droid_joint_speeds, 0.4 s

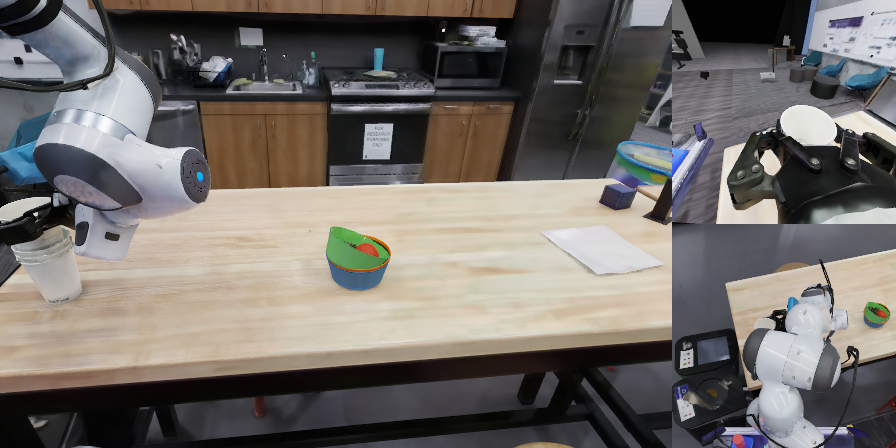R joints -36 -5 13 -145 68 96 33, 425 75 152, 15 93 -33, 99 -14 3, 78. Camera -65 -459 459, 87 8 -49, 11 -99 2

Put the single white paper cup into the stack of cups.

[0.00, 0.07, 0.01, 0.01, -0.02, 0.04, -0.04, 0.12]
